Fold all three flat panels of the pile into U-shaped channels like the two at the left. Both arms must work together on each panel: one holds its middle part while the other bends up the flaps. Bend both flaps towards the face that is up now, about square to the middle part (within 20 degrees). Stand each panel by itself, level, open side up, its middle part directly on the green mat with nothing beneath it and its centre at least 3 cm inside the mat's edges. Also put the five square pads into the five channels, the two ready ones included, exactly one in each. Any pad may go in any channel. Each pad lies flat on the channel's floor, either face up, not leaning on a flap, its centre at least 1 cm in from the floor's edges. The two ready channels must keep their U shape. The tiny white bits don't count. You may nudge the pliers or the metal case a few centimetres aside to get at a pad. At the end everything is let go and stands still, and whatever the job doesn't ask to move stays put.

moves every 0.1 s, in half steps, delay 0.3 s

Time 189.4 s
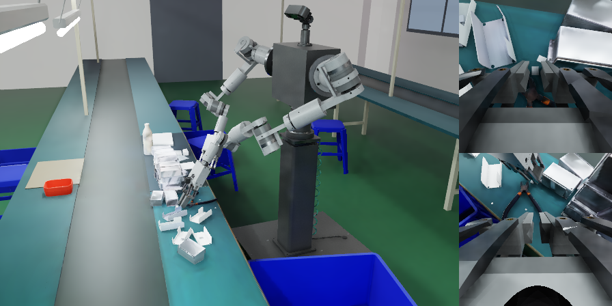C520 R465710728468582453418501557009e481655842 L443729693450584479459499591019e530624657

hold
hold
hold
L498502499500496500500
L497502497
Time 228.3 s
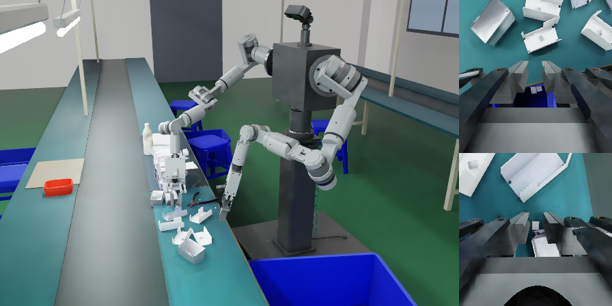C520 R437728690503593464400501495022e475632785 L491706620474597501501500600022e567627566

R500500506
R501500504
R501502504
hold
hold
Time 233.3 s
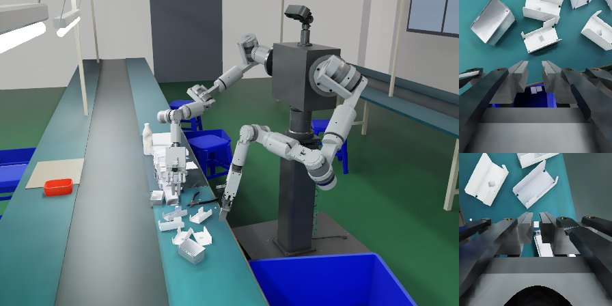C520 R438715691501593464400500498011e471633790 L491706620474597501501500600022e567627566

R509510469487500500500e507510505
R517516447477500498500e513520511
R518518434469500497500e518526515
R512516432466506500500e521530518
R505514440468510501500e523532519
R496512454472512501500e520526516
R490508469478512501500e516520514
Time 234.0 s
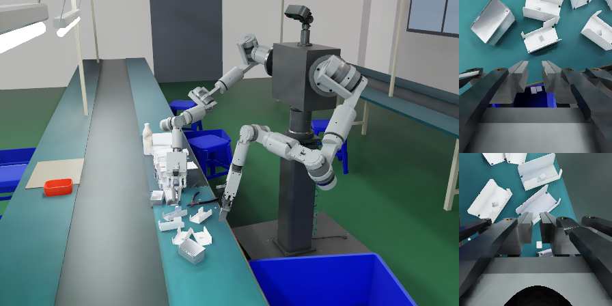C520 R439717679501584446400501500011e473636793 L491706620474597501501500600022e567627566

R491506484487508502500e512514509
R496502494494504500500e505506504
hold
hold
hold
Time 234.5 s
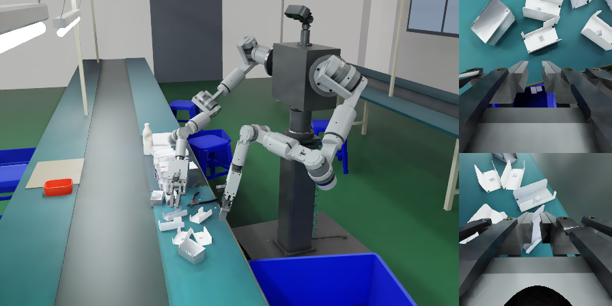C520 R438719670495572431400500508011e478642796 L491706620474597501501500600022e567627566

hold
R497508503e504500495
R492524505e511500487
R494528506e512498485
R499514502e507500492
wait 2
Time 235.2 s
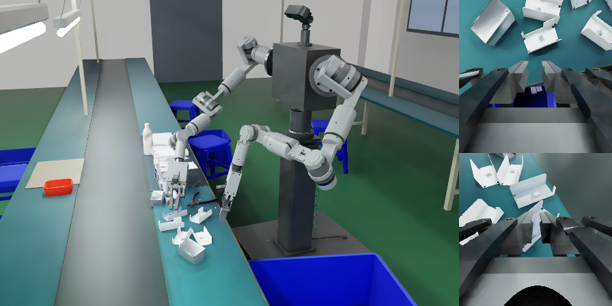C520 R437723671495572431400500508011e479642795 L491706620474597501501500600022e567627566

hold
hold
R500500500500500500505
R500500500500500500505
hold
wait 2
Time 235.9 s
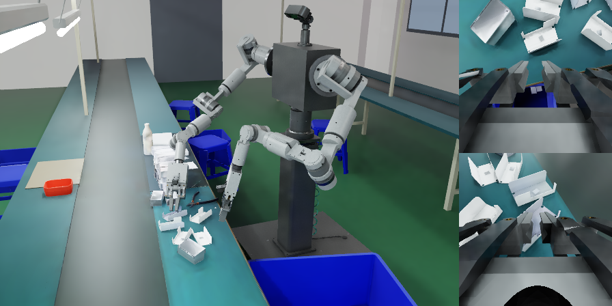C520 R437724671495572430400501508012e480643795 L491706620474597501501500600022e567627566

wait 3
R500478500
R500454500
R500464500502498501509
R497484503502498501509
R499492502500500500507
hold
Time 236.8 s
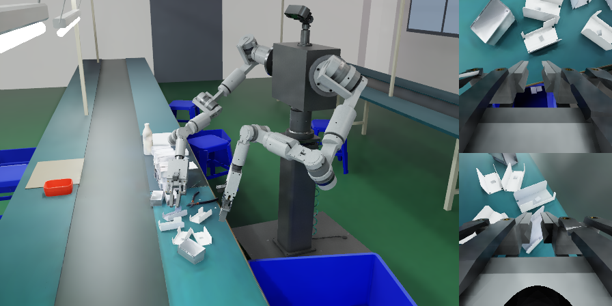C520 R438718670495571430400501508015e479643797 L491706620474597501501500600022e567627566

hold
hold
hold
R502502505504498501500e497496497
R509510522517492500500e489486490
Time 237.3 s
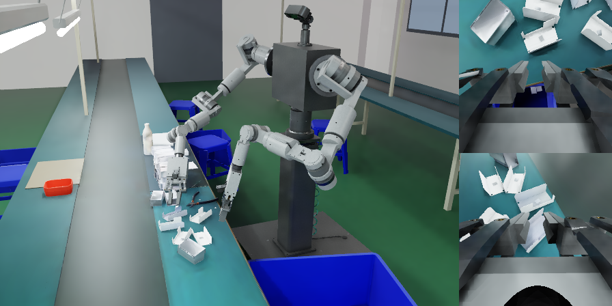C520 R438716670495572430400501508022e477642797 L491706620474597501501500600022e567627566

R512518549530486498500e480472478
R504514572539486499500e475466476
R493508585542490500500e475462474
R486498580538494501500e478466477
R487494553525496503500e486476484
R493496519510498502500e494490494
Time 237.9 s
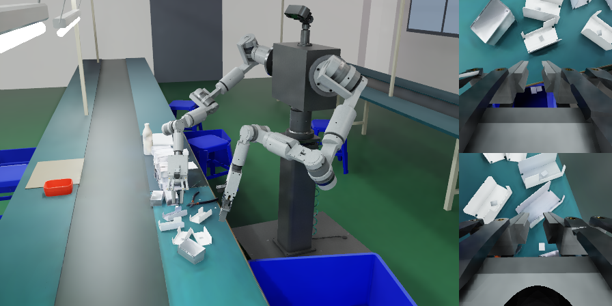C520 R440720683502587450400501499022e474637794 L491706620474597501501500600022e567627566

hold
hold
hold
hold
R501516498e504504499
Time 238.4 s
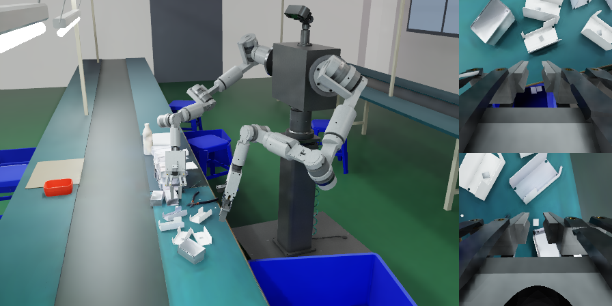C520 R437720692502593464400501497022e471632790 L491706620474597501501500600022e567627566

R501548498e512504491
R503552499e514506490
R503524499e508504496
R503504499
hold
hold
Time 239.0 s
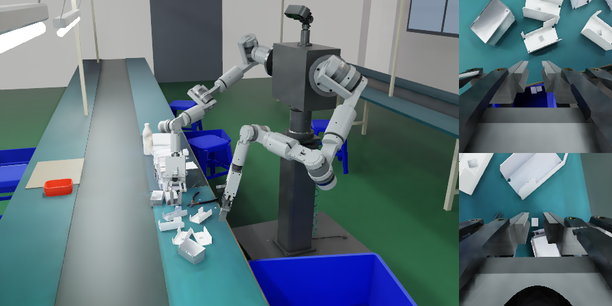C520 R437727692502593464400500497022e473633788 L491706620474597501501500600022e567627566

hold
R500502500499500502496
R503504499
R503504499
R503502499
R503502499
R500504500
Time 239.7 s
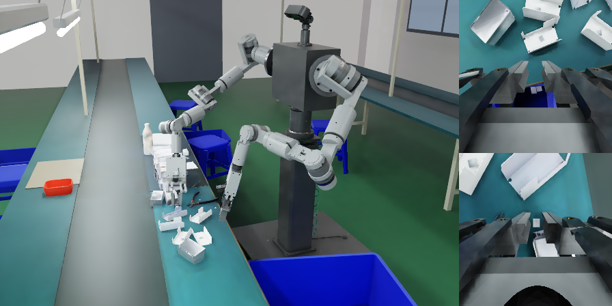C520 R438728692501593464400500497019e473633789 L491706620474597501501500600022e567627566

R500504500
R501504498
R501504498
R498504499
R498502499
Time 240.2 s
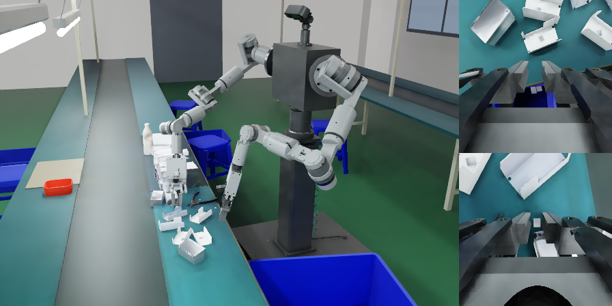C520 R438729692501593464400500497019e473633788 L491706620474597501501500600022e567627566

hold
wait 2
R501500498500500500495
R501500498500500500495
R500500500500500500493
hold
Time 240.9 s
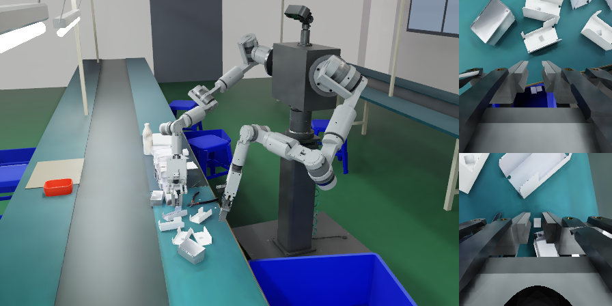C520 R438729692502593464400501497018e474633788 L491706620474597501501500600022e567627566

hold
hold
hold
hold
hold
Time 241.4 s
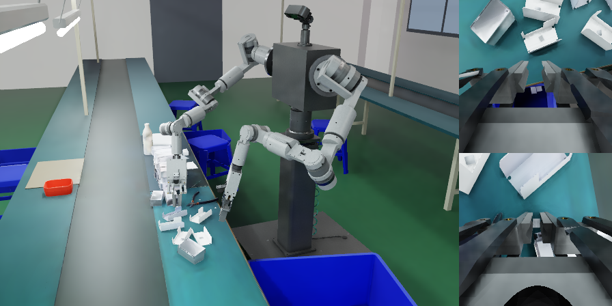C520 R438729691502593464400501497012e474633788 L491706620474597501501500600022e567627566

hold
R506490496
R511482493
R508458495
R505436498
R500462500
R497492501
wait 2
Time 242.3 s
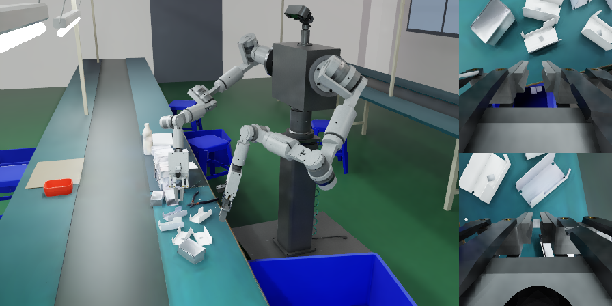C520 R441720690502593464400500497012e472633789 L491706620474597501501500600022e567627566

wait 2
Re499502502
R500502500500504500500e502502501
R496506501501510503500e504504499
R494508500502514505500e505504498
R492510499502518505500e508504496
R491510497502522505500e511504493
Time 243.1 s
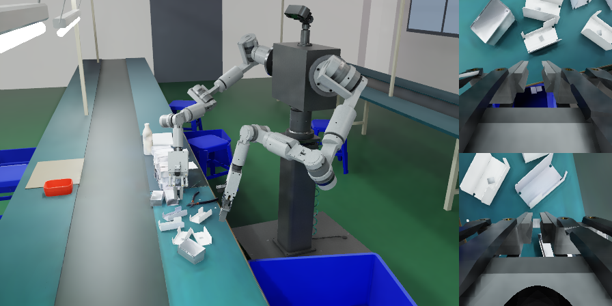C520 R440720690500593464400500499012e472633790 L491706620474597501501500600022e567627566

R491508495502524507500e511506493
R490506492500524511500e512506496
R489504490498528512500e513508494
R490502486496528511500e515508495
R491498484494528511500e515508493
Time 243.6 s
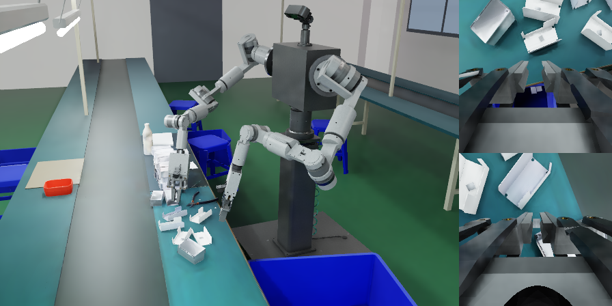C520 R437722690488594468402494520012e474634789 L491706620474597501501500600022e567627566

R492492480490528511500e515508495
R494490475487526512500e514510497
R497486473485526512500e515508495
R502482471482524508500e515508495
R503482469482522508500e515508495
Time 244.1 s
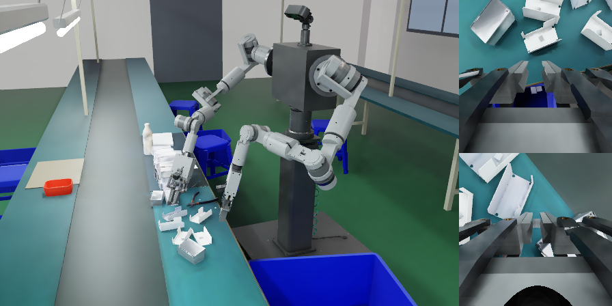C520 R434721686469590468413487547012e478637788 L491706620474597501501500600022e567627566

R505480468482520508500e515506493
R510478467481518506500e512506496
R511478470479516505500e511506498
R513478471482512504500e511506500
R511482474484510503500e510504495
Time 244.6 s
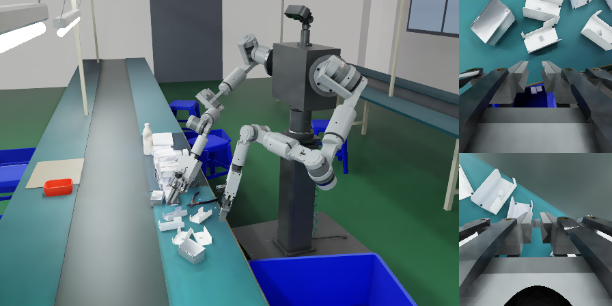C520 R434716678455581462427491568012e482638786 L491706620474597501501500600022e567627566

R510484478487508502500e508504496
R507488486491506501500e505502498
R505492491493504502500e503502499
R503498497e502502501
hold
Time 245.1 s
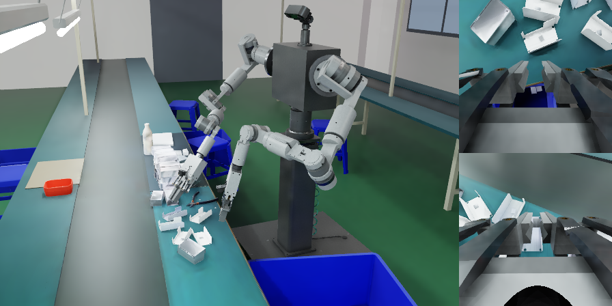C520 R436712671448573456435500576012e484640786 L491706620474597501501500600022e567627566

hold
hold
hold
R501518498e506502496
R501552498e520506490
R502558501e525508490
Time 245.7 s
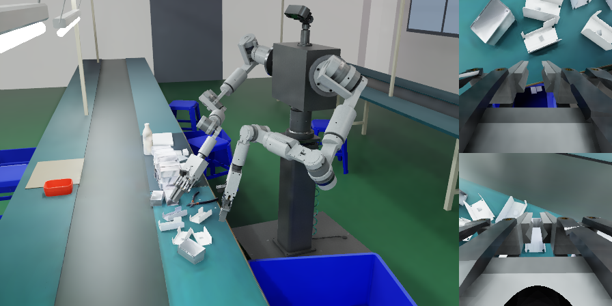C520 R437711671447572455435501576012e485640786 L491706620474597501501500600022e567627566

R502528501e513504494
R501506498
hold
hold
hold
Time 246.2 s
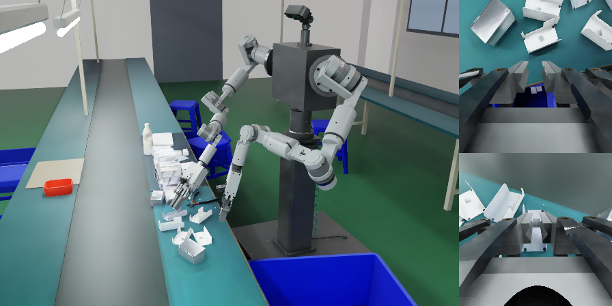C520 R437720671447572455436501577012e488641785 L491706620474597501501500600022e567627566

R500508500e501498496
R496526499e506494489
R495528496e507494488
R497512497e505496493
hold
hold
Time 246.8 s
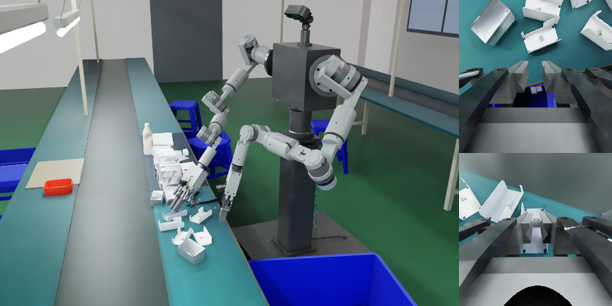C520 R436724671447572455436501577012e488641783 L491706620474597501501500600022e567627566

hold
hold
R500500500500500500504
hold
hold
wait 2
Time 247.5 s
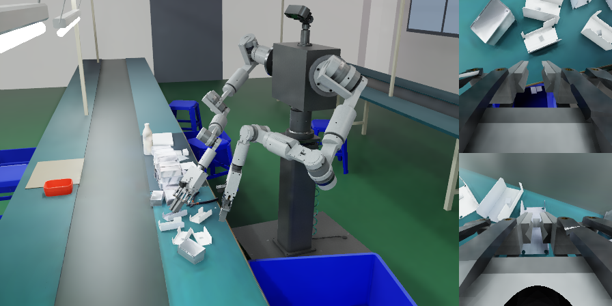C520 R436724670447572455436501576013e489640783 L491706620474597501501500600022e567627566

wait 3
R500476500
R500454500
R500464500500500500510
R497482501502500501509
R497494501502500501506
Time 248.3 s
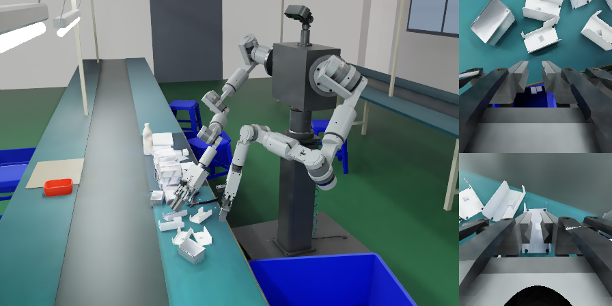C520 R437721670447572454435501576014e488640783 L491706620474597501501500600022e567627566

hold
hold
hold
R502500505e497504508
R510502514499498496500e493510521
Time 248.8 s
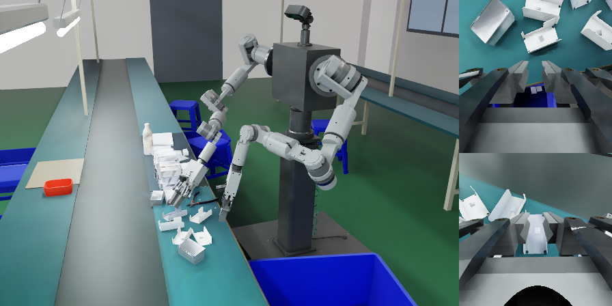C520 R437717670447572455435500576022e486640784 L491706620474597501501500600022e567627566

R515506529500496494500e487518536
R520508545503496492500e486526550
R525506560503496492500e486530563
R531504573503494491500e484534579
R537502586503492491500e487534589
R540496595503492492500e488532598
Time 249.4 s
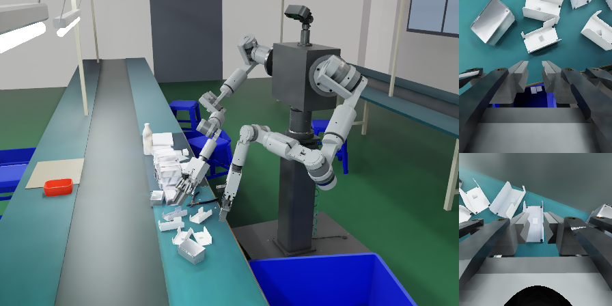C520 R441717677452574454433503574022e483644793 L491706620474597501501500600022e567627566

R545492604506488496500e493528602
R546486608506488496500e497524603
R546484608505488498500e500518600
R545484606506488500500e500512594
R542484594506488500500e502506582
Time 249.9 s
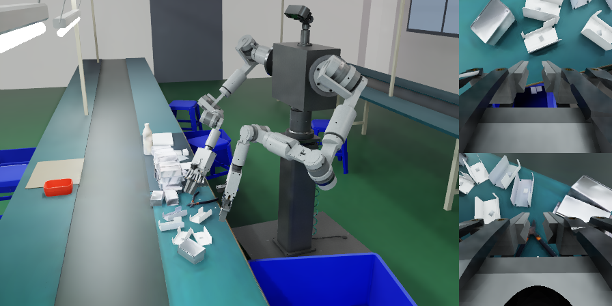C520 R452715701461579452426504567022e480652817 L491706620474597501501500600022e567627566

R535486579506490500500e503502567
R527488561504492499500e503500550
R517492536e504500531
R505500515e503500510
hold
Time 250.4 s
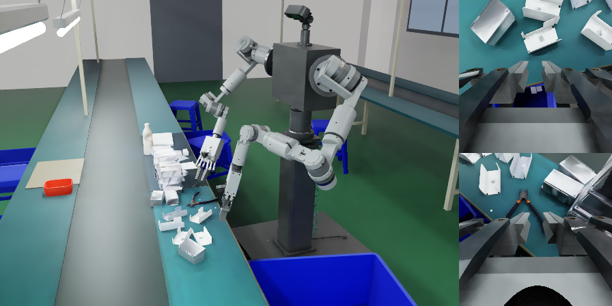C520 R463710725467581452419501559022e481654838 L491706620474597501501500600022e567627566

hold
hold
hold
hold
hold
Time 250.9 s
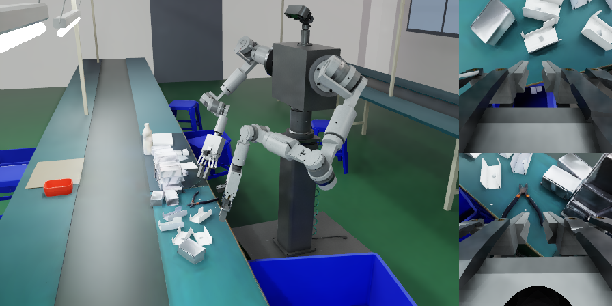C520 R465710728467582453418501558022e481655842 L491706620474597501501500600022e567627566

hold
hold
hold
hold
hold
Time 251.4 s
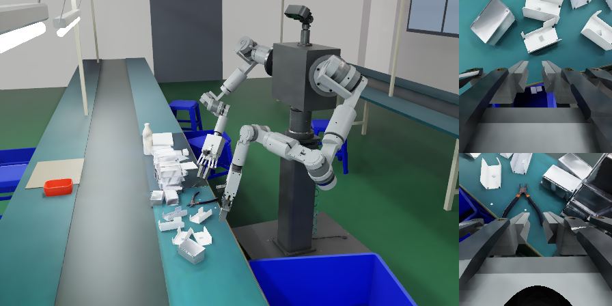C520 R465710728467582453418501558022e481655842 L491706620474597501501500600022e567627566

hold
hold
hold
hold
hold
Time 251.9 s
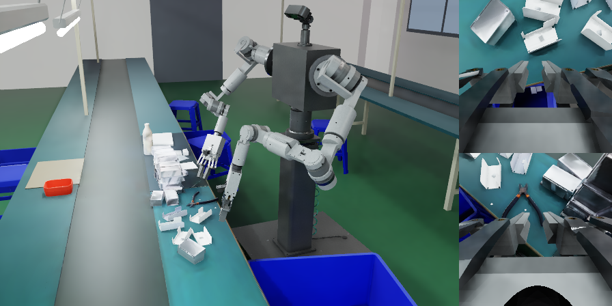C520 R465710728467582453418501558022e481655842 L491706620474597501501500600022e567627566

done
